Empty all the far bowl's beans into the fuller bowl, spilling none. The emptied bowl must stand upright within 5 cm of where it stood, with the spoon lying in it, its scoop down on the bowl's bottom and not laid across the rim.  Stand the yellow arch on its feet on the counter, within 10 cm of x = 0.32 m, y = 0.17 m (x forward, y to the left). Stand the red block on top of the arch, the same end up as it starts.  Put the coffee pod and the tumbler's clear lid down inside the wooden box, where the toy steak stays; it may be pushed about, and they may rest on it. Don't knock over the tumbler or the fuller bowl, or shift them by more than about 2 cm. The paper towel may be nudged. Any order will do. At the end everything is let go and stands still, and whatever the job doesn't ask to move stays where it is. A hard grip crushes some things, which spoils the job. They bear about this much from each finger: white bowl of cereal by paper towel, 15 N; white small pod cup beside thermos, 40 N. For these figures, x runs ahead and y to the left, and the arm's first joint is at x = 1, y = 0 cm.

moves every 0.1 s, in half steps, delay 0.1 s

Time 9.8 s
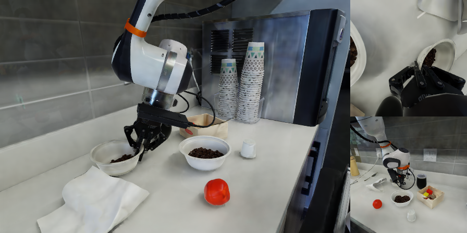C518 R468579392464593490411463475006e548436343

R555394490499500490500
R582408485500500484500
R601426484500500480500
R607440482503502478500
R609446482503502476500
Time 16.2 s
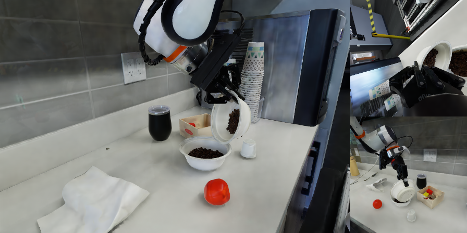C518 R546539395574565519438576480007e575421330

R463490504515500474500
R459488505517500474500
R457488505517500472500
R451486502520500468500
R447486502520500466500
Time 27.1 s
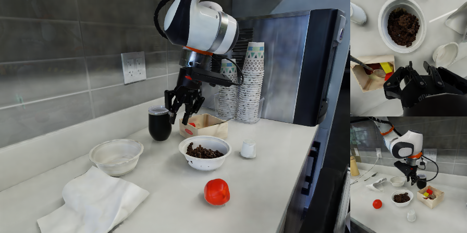C518 R502559409473596494416473452041e573423339

R589478510502484482500
R593478511502484482500
R597478513504482482500
R607476518504480480500
R591480511502484484500
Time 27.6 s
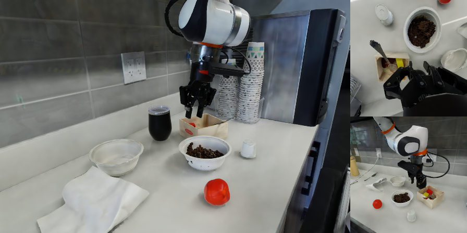C518 R515556415482598497420483443041e578422338

R593480513502482482500
R593482513502482482500
R593484513502482482500
R587486510502484482500
R572488504500488486500
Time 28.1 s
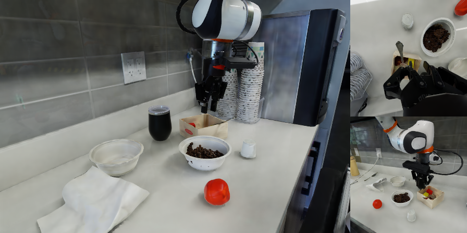C518 R528554421490599499425492434041e581421337

R563490499500490486500
R557490497499490488500
R553490498499492488500
R551492496497492490500
R549492496497494490500
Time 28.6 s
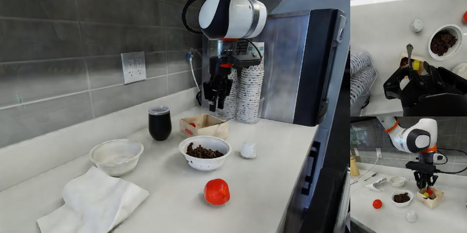C518 R535554423494600500429496430041e583421337

R549490496499494490500
R549490498499494490500
R547490497499494490500
R541490495497496490500
R535490492497498492500
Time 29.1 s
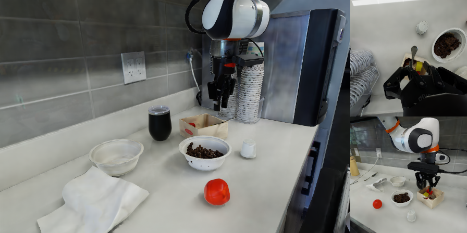C518 R538554425496600500431498428041e583421337

R531490490497498492500
R529490491497498492500
R529490491499498492500
R529490491499500494500
R523490493
R515494492
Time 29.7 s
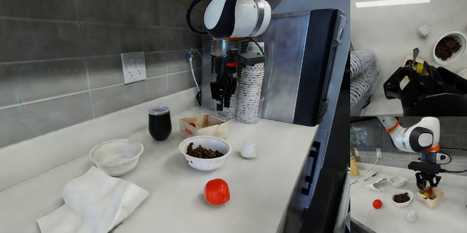C518 R541553425499600500432499427041e584421337

R509498493
R503502492
R500502496
hold
R496502502
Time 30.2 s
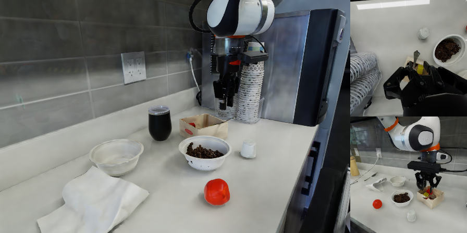C518 R543553423500600499431499427041e585420335

R496502502
R496502502
R496502502
R496502502
R496502502
R496502502
R496502502
R496524502500502500500
R496542502
R498544504500504500500
R498552504
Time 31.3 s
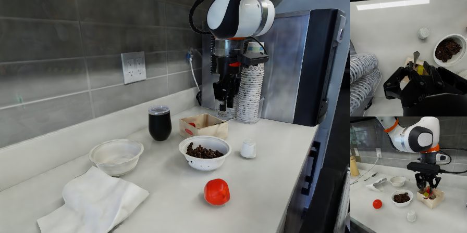C518 R543555423500600500431500428041e585421336

R495550505
R493546505
R493538505
R492532503
R492528503
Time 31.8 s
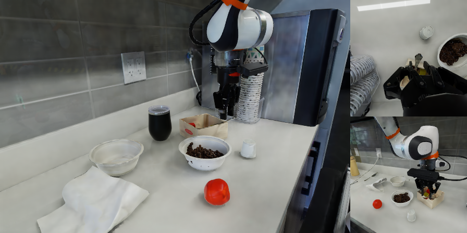C518 R544562423501600500430501428041e581422340

R492528503
R492528503
R492528503
R492526503
R492520501
